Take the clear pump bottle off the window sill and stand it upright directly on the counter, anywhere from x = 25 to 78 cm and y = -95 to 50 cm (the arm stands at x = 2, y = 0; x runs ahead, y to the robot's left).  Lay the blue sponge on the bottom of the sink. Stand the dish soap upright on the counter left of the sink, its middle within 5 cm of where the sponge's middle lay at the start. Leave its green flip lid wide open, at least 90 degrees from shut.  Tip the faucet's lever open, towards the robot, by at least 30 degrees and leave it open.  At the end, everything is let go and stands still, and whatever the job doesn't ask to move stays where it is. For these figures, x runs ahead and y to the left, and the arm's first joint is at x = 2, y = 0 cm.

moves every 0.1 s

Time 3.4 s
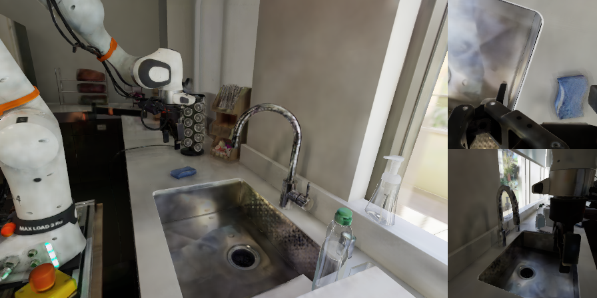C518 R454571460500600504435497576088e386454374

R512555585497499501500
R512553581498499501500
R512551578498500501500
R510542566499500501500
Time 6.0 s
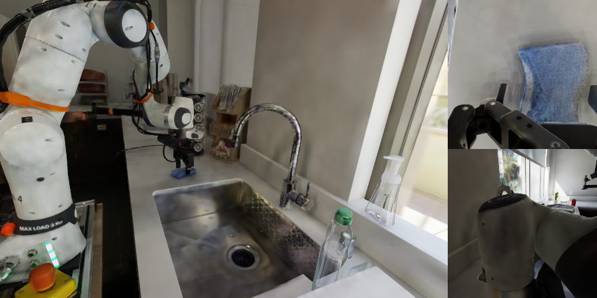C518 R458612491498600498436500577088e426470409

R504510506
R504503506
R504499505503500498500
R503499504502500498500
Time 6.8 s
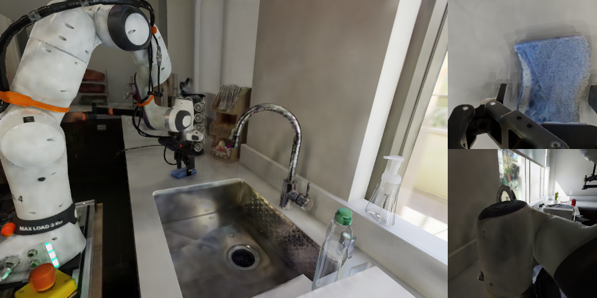C518 R459613493500600500436500577088e426471411

hold
hold
hold
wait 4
R499500498500500500475
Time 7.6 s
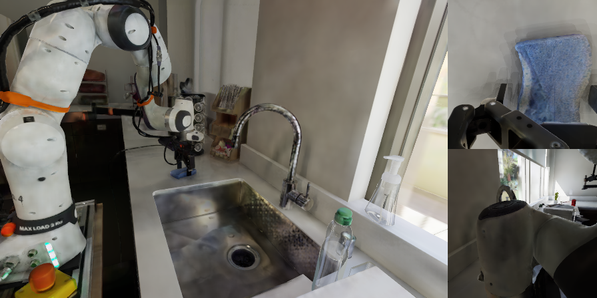C518 R460613493500600500436500577087e426471411

R499500498500500500475
R499500498500500500477
R499500499500500500487
hold
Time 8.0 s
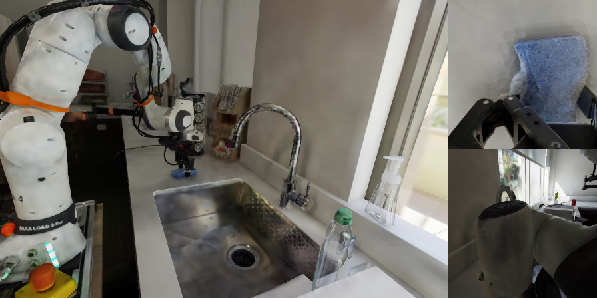C518 R459614493500600500436500577063e426471411

hold
hold
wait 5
R500490496
R500482493
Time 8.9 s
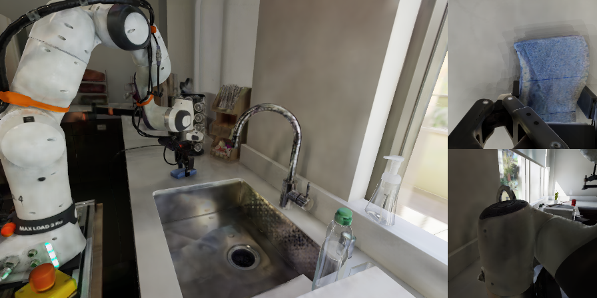C518 R459613493500600500436500577064e426470410

R500469488
R499459483
R497459481
R495462480499499503500
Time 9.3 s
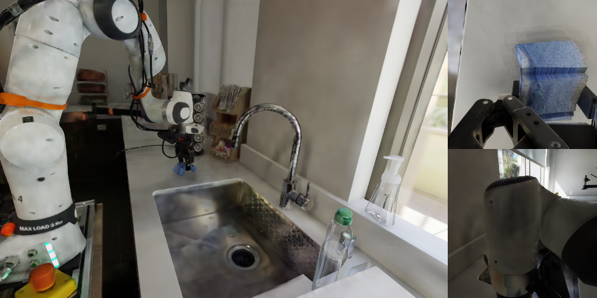C518 R461603491503600502438500578064e421466406

R494475484499498503500
R494486488498498503500
R494495492498498504500
R494500495498498504500
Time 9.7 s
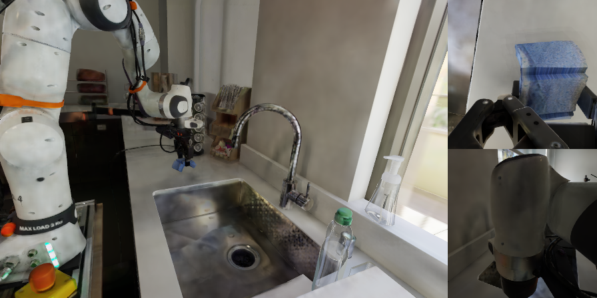C518 R460598488504600502438501578064e417463402

R495500497498498504500
R496500497498498504500
R497499499499498503500
R499499500499498502500
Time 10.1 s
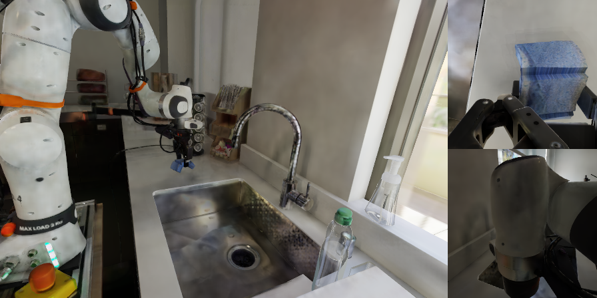C518 R459599487501600501437500578064e418463401

R500498502
R501498503
R501499503
R501500502
